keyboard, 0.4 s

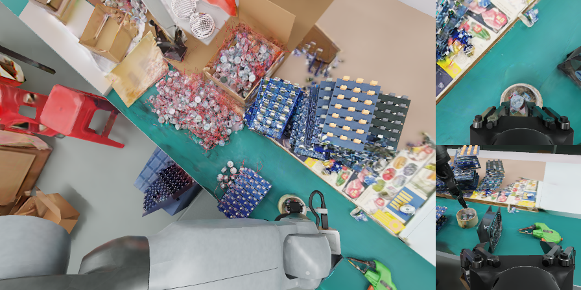R 160 508 -486, 32 59 74, 91 2 -40, 89. L 108 632 -145, 20 98 2, 5 1 -100, 26. Camera 719, -21 97 9, 98 21 0

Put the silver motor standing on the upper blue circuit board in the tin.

L> d5 f26 s4 x14
